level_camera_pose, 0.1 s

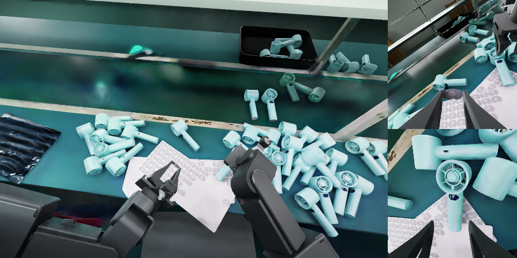R 139 557 189, -8 93 35, 71 30 -63, 46. L -56 471 147, 49 26 84, 72 43 -55, 27. Base. Camera 657, 0 87 50, 100 0 0
R535639297492593535571530437046 L486618287549526584572543445027 B500500500

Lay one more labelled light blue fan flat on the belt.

R534639297491593535572530437046 L485617287550522584572544446024
